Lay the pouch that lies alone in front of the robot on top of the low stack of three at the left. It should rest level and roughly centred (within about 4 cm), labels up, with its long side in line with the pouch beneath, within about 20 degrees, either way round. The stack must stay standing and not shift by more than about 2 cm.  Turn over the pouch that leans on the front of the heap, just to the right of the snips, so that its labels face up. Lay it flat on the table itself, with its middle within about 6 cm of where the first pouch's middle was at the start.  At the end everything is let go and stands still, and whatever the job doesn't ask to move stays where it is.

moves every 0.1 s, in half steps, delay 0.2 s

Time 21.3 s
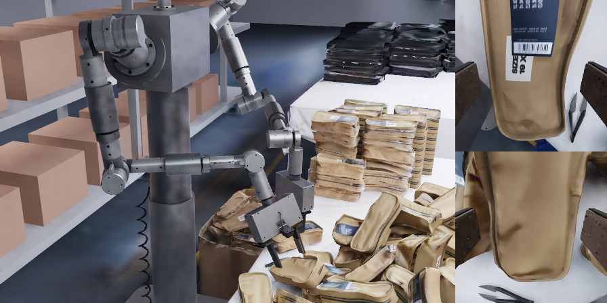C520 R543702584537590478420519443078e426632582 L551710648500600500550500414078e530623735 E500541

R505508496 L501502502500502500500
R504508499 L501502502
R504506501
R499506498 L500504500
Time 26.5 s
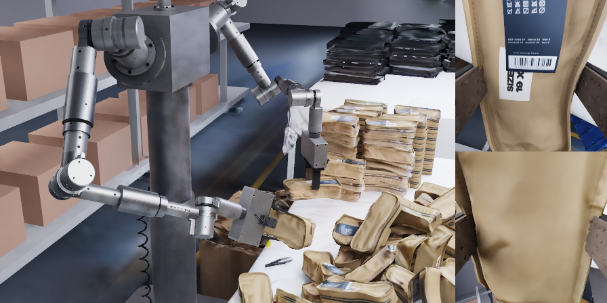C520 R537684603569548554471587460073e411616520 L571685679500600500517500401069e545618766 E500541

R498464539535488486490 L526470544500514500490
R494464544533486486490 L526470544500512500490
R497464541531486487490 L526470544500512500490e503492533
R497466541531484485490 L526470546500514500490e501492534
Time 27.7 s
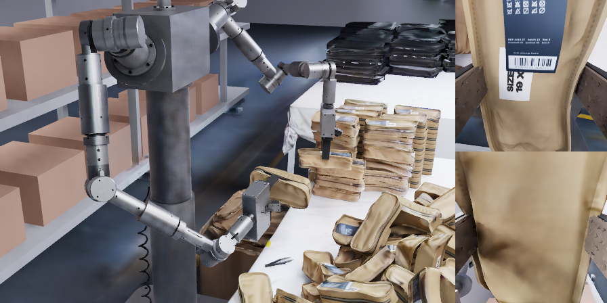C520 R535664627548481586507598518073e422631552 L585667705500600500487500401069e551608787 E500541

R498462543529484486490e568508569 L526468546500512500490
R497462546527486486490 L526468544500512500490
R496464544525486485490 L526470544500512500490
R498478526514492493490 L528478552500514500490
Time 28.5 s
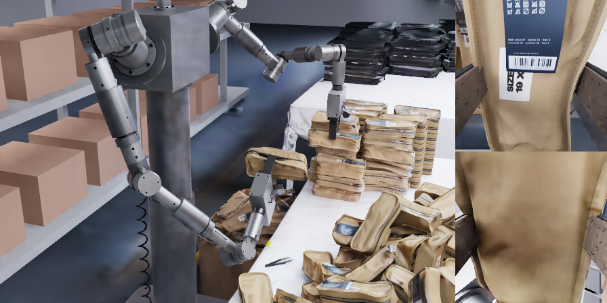C520 R534653640528451582516587546073e443633568 L596656726500600500466500406069e551599802 E500541

L521534543500504500490
L517536538500504500490
L519542538500504500490
L517542537500504500490
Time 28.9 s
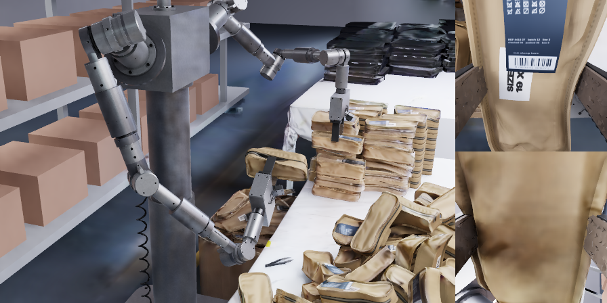C520 R533653641528451582515587547073e443633569 L601663734500600499461499408069e548598807 E500541

L510524522
L508520518
L510522518
L510520518
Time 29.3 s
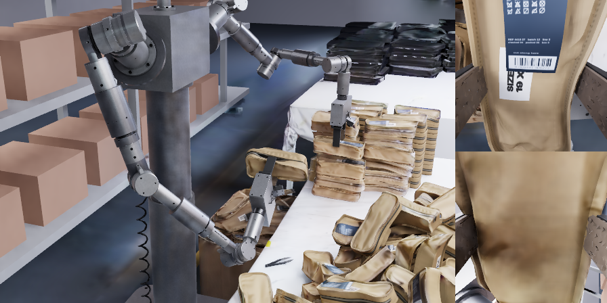C520 R533653640529451582516587547072e443633569 L604669739500600499459499409069e546598809 E500541

L506514513
L506512511
L505510509
L503508508
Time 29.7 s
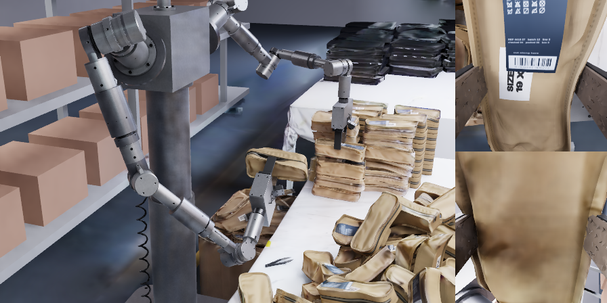C520 R533653640529451582516587547072e443633569 L605673742499600499459499409069e545598810 E500541

L503508508
L504508507
L504508507502502499490
L501506504
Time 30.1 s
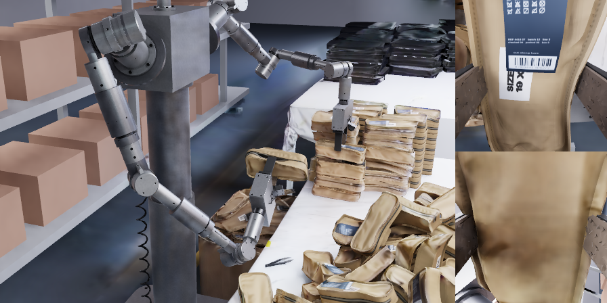C520 R533653640529451582516587547072e443633569 L606675743499600499459499409069e544598810 E500541

L501502502
hold
hold
hold
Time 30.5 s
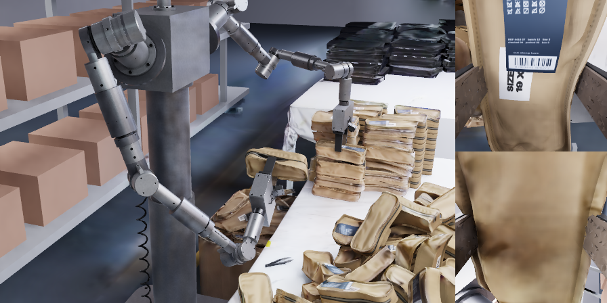C520 R533653640529451582516587547072e443633569 L606676744500600500459500409069e544598810 E500541

L501502502
L500504500
L500508500
L500510500
L500510500
L500500500
L500500500
hold
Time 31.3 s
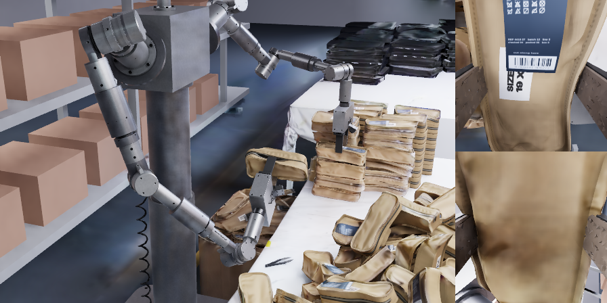C520 R533653640529451582516587547072e443633569 L607677744501600500459501409069e544599810 E500541

hold
L500500500500500500514
L500500500500500500510
L500500500500500500506
hold
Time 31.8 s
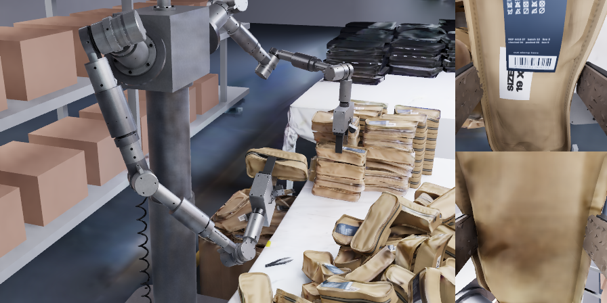C520 R533653640529451582516587547072e443633569 L607677744500600500459501409081e544599810 E500541

hold
hold
L500498500504500499500
L501496502508500497500
L500496500509500495500
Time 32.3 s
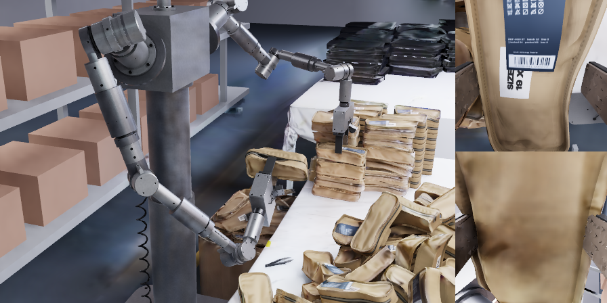C520 R533653640529451582516587547072e443633569 L607677745501600501458502409080e545599810 E500541

L500496500511500494500
L500494500509500497500
L502494499509500497500
L502494499511500494500
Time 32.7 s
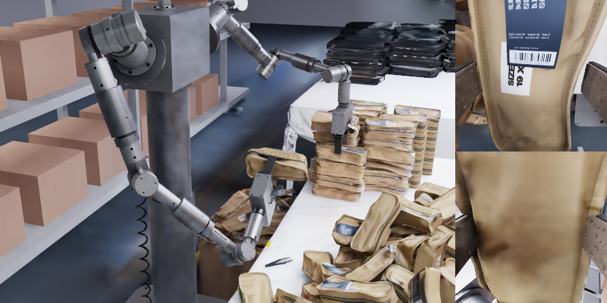C520 R533653640529451582516587547072e443633569 L607676745503600508459509409080e546599809 E500541

L500494500511500494500
L502494499509500495500
L502494499509500497500
L500494500509500497500
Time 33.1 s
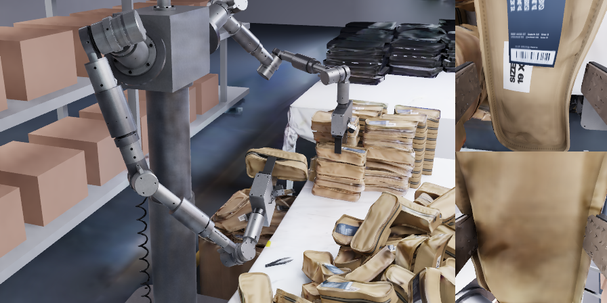C520 R533653640529451582516587547072e443633569 L607675745507599515460517410080e548599807 E500541

L502494499509502495500
L502494499509500495500
L500494500511500494500
L501496497508500497500
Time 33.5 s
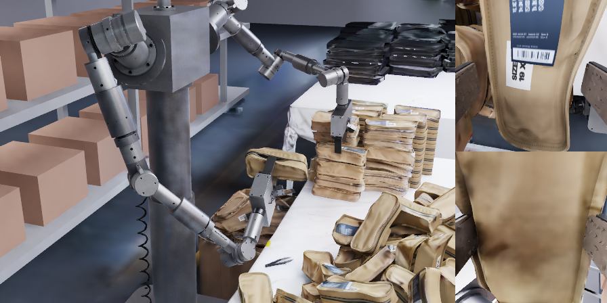C520 R533653640529451582516587547072e443633569 L607675746509597521460523411080e549599805 E500541

hold
hold
hold
hold
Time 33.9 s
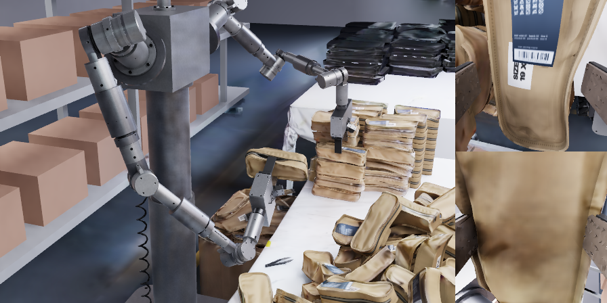C520 R533653640529451582516587547072e443633569 L607674745510596524460527412080e551599803 E500541

L495494493
L493490486
L492472482
L491456480
L482456466492500503500
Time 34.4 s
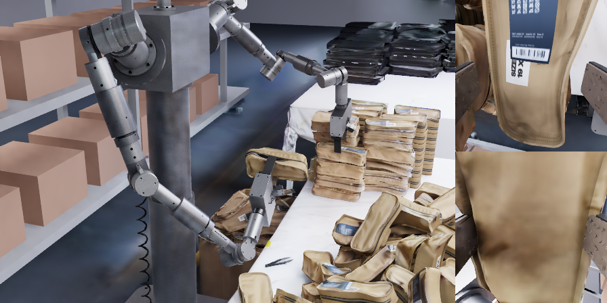C520 R533653640529451582516587547072e443633569 L606671743510596525460527412080e551599802 E500541

L472462457485500505500
L461458443477500508500
L451448430472498510500
L445446428470498512500
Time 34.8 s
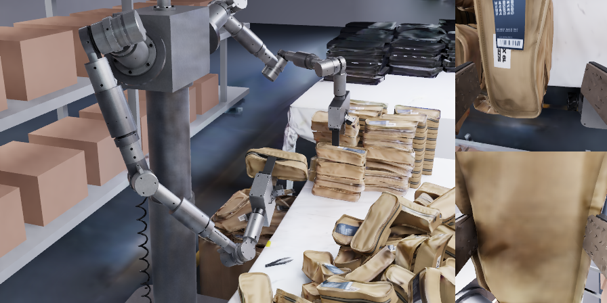C520 R533653640529451582516587547072e443633569 L600662733507599515460516410080e552600801 E500541

L445446428470498512500
L445444426470498512500e482532479
L445444426470498512500e481534475
L444446424470498512500
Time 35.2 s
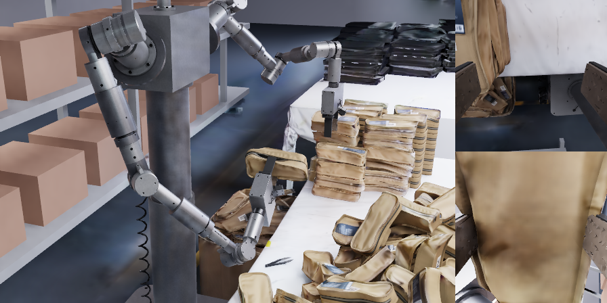C520 R533653640529451582516587547072e443633569 L589650718498600493461493408080e549603799 E500541

L447446427470498510500
L447444425468498511500
L447444425470498512500
L445444426470500512500
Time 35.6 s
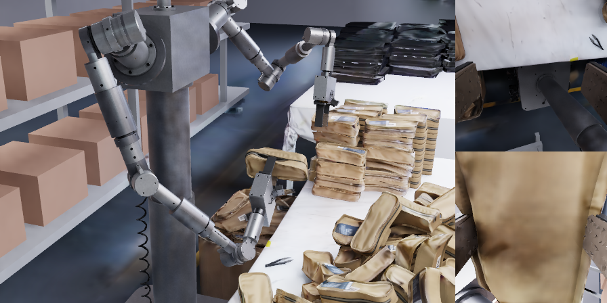C520 R533653640529451582516587547072e443633569 L577639702490595470464469412080e546610794 E500541

L445444426470500512500
L445442426470498512500
L447444427470498512500
L453460432474498509500e467534460
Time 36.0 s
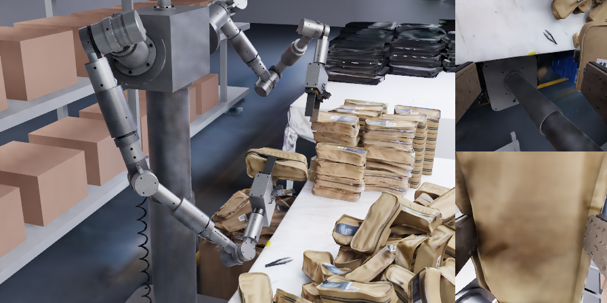C520 R533653640529451582516587547072e443633569 L565627687482585451469448421080e541615788 E500541

L461478442477498508500e463532466
L461482443480500509500
L466504444482500508500
L470524443482498508500
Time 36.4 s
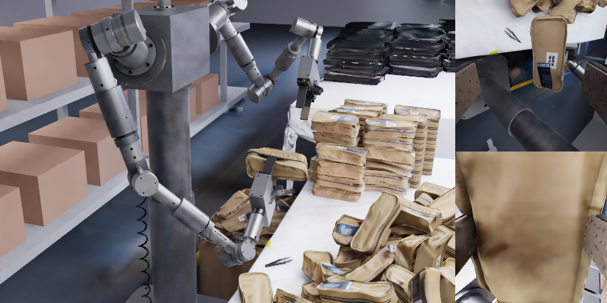C520 R533653640529451582516587547072e443633569 L556620673477573436474432432080e534621781 E500541

L472534448484498508500
L477544453486500507500
L483552457487500506500
L484554459489498506500
